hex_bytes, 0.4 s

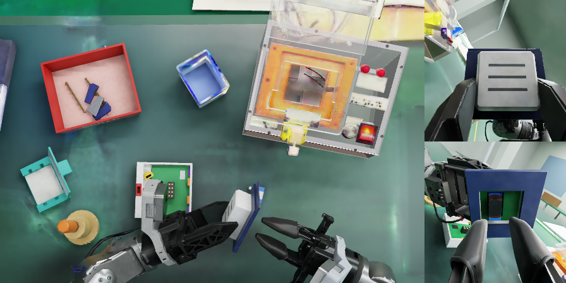R 80 726 -10, -90 -12 41, 42 -46 78, 20. L 34 722 7, 89 -27 35, -8 -88 -48, 50. Camera 859, 1 99 15, 100 -1 0

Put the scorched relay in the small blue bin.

7FC7F18F67E67FA811C49801804801800800800E4A
